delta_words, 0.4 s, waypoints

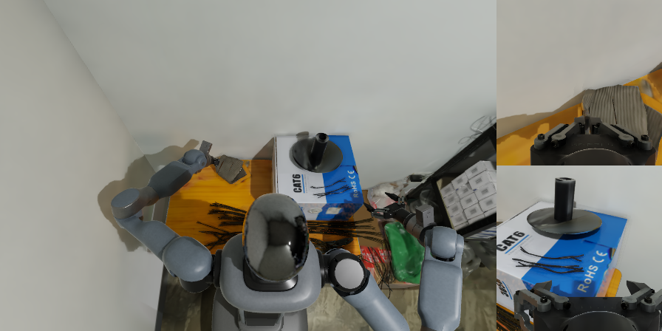R 495 998 422, -32 58 75, 91 -1 40, 103. L -183 1251 756, 22 84 49, 91 1 -42, 8. Camera 1338, -1 87 50, 100 1 0

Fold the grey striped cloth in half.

L right 74 up 31 near 33 ccw 5 tipright 1 close 8
